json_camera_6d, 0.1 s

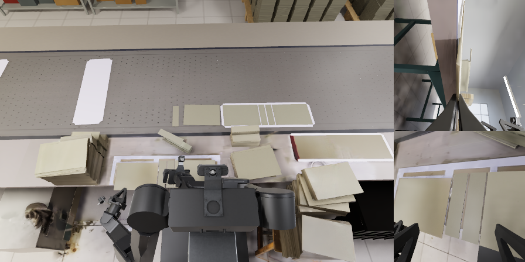R -125 214 1188, -45 -9 89, 88 10 46, 87. L -390 320 1263, 33 -79 52, -3 -56 -83, 2. Camera 1249, -1 -50 -86
{"right": {"position": [-0.125, 0.214, 1.188], "rotation": [0.135, -0.990, -0.036, 0.882, 0.103, 0.461], "gripper": 0.087}, "left": {"position": [-0.390, 0.320, 1.263], "rotation": [-0.944, -0.258, 0.208, -0.029, -0.562, -0.827], "gripper": 0.002}}

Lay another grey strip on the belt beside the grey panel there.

{"right": {"position": [-0.125, 0.214, 1.188], "rotation": [0.136, -0.990, -0.037, 0.881, 0.104, 0.461], "gripper": 0.088}, "left": {"position": [-0.393, 0.308, 1.265], "rotation": [-0.943, -0.261, 0.204, -0.024, -0.561, -0.828], "gripper": 0.000}}
